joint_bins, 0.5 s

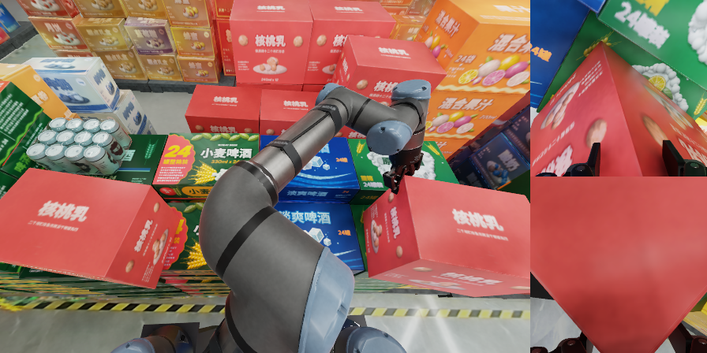R joints -160 -103 -94 -88 111 -103, 132 -733 1108, 25 36 -90, 52 -84 -18, 67. L joints -132 -135 -49 -86 64 -73, 416 -469 1116, -29 -33 -90, 52 -84 15, 57. Camera 90 -10 1671, 56 -4 -83, -4 -100 2

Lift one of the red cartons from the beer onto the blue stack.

130 131 131 124 128 129 80 130 131 129 123 128 127 51
